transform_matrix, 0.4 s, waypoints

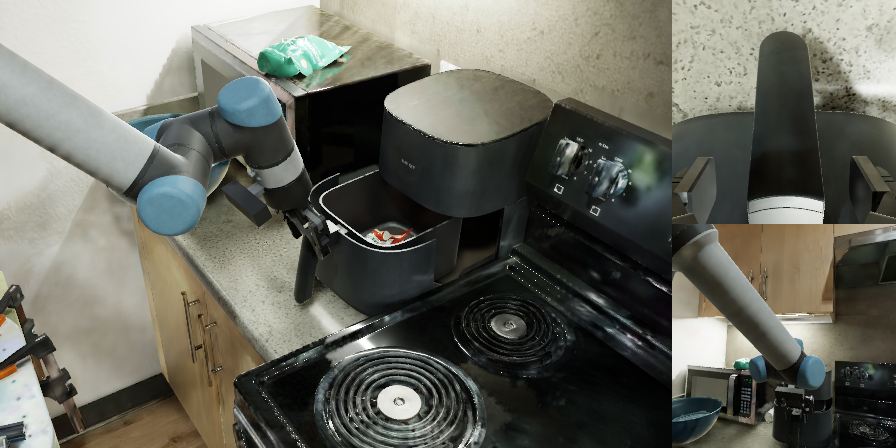R 571 -115 144, 34 3 -94, -7 100 0, 62. Camera 123 -902 787, 44 70 -56, 85 -53 0
matrix: -0.939 -0.075 0.335 0.571 -0.069 0.997 0.029 -0.115 -0.336 0.004 -0.942 0.144; gripper: 0.062

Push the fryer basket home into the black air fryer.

matrix: -0.938 -0.075 0.338 0.573 -0.069 0.997 0.028 -0.113 -0.339 0.003 -0.941 0.131
